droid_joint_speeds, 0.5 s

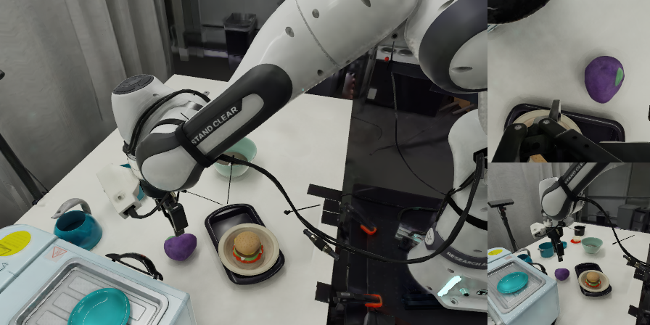R joints 27 27 -18 -107 11 130 132, 619 118 169, -3 0 -100, 79 -61 -3, 88. Camera 327 517 751, 21 -73 -65, -96 -28 0

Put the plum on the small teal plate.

[-0.05, 0.12, 0.01, -0.05, 0.09, 0.16, -0.06, 0.00]
